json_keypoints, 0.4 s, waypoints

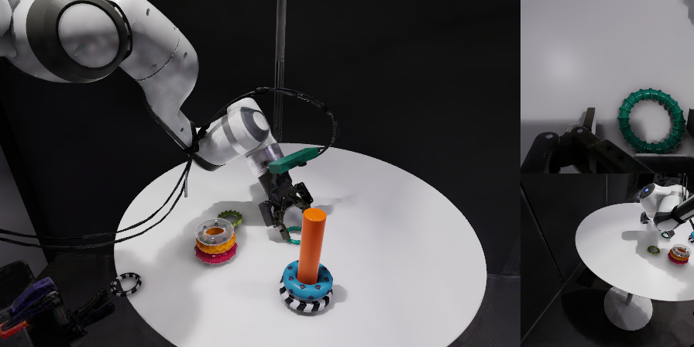R 705 -79 13, -1 -64 -77, -100 0 1, 86. Camera 178 -487 542, 61 63 -49, 72 -69 0
{"arm": {"points": [706.2, -2.5, 105.6, 758.4, -79.7, 13.1, 652.0, -79.2, 13.9]}}

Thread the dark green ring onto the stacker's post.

{"arm": {"points": [696.9, -4.0, 97.9, 749.3, -81.3, 5.7, 643.3, -81.5, 6.6]}}
